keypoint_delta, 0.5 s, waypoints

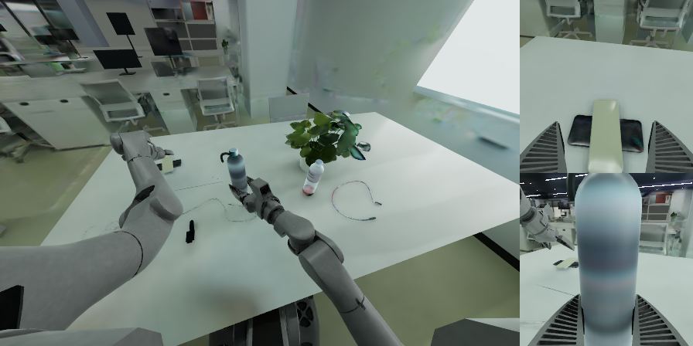R -90 475 406, -58 26 77, 80 0 60, 69. L -564 521 644, -34 66 67, 89 0 45, 119. Base. Camera 629, 0 71 70, 100 0 0

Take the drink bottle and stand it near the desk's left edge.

R456502524519500506448500464 L579465341600457489561459611 B500500500
